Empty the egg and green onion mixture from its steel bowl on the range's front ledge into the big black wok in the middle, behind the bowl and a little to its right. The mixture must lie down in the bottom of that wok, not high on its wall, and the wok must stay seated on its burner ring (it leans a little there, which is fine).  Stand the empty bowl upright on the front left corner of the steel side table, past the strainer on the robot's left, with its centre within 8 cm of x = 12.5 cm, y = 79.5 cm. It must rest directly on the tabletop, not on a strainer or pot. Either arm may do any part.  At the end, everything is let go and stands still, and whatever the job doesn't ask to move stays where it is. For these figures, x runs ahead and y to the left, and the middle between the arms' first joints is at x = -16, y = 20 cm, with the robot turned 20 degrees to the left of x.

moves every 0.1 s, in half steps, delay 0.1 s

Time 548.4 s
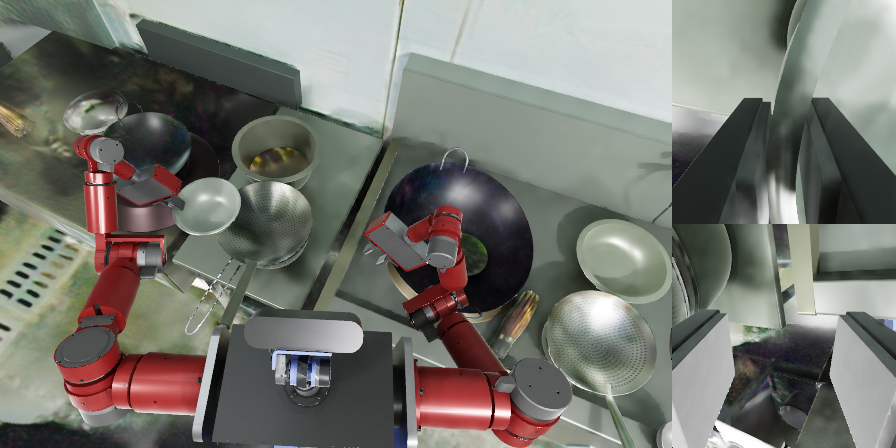C560 R528735363454588509575544451039e576733335 L387738403544590500590456501010e365715351

Re511498504 L388550481500480500491
Re511498504 L396564478500480502491
L418586475498480502491
L436602474498480502491
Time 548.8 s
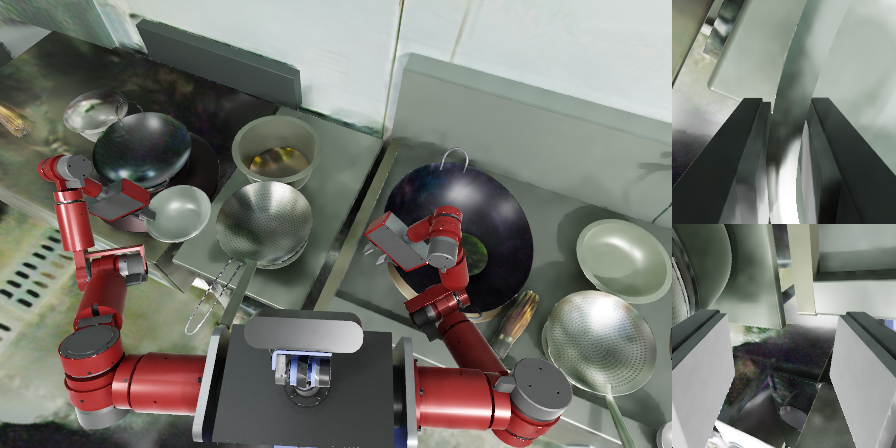C560 R528735364454588509575544451039e577733335 L364750399543590507589456514010e354723343

L466614474498484502491
L493618477496486501491
L519602480496490499491
L533586483498492500491
